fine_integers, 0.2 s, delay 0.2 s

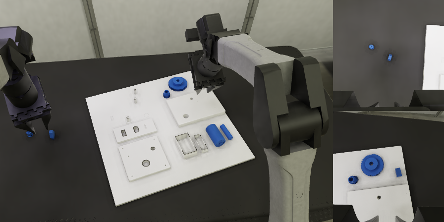R 491 -208 80, 54 4 -84, 5 -100 -1, 29. L 376 220 142, 34 9 -94, 26 -96 0, 26. Camera -121 -5 711, 66 -10 -75, -16 -99 -1
49127,-20775,7986,-29859,-757,-8778,2857,37592,22012,14211,-30201,-4063,-5481,2645

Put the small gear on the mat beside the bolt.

53263,-12283,6555,-29142,-3327,-9088,3164,37584,22023,14235,-30210,-4041,-5476,2624
